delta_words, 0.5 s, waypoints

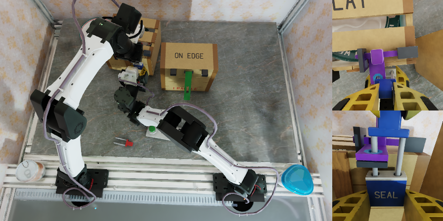R -121 748 438, 25 -1 97, 97 -7 -25, 38. L -124 659 439, 11 93 34, 97 -2 -25, 15. Camera 844, -1 95 32, 100 1 0

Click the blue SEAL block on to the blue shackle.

R right 6 down 22 away 2 tipnear 2 cw 1 tipright 2 open 13 L left 2 up 20 near 6 tipaway 1 tipright 1 close 15
